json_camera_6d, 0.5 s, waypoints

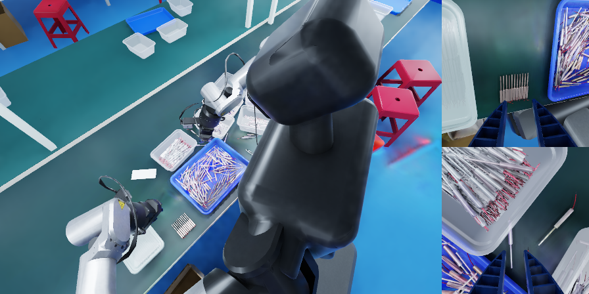R -94 -37 1025, -31 48 82, -1 -87 50, 21. L -221 240 749, 20 25 95, 59 -80 8, 29. Camera 917, 0 -50 -86
{"right": {"position": [-0.094, -0.037, 1.025], "rotation": [-0.951, -0.150, -0.272, -0.006, -0.867, 0.499], "gripper": 0.021}, "left": {"position": [-0.221, 0.240, 0.749], "rotation": [-0.784, -0.541, 0.304, 0.588, -0.804, 0.085], "gripper": 0.029}}

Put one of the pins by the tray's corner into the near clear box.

{"right": {"position": [-0.094, -0.034, 1.027], "rotation": [-0.951, -0.148, -0.272, -0.008, -0.867, 0.499], "gripper": 0.022}, "left": {"position": [-0.225, 0.246, 0.742], "rotation": [-0.785, -0.538, 0.306, 0.586, -0.805, 0.088], "gripper": 0.030}}
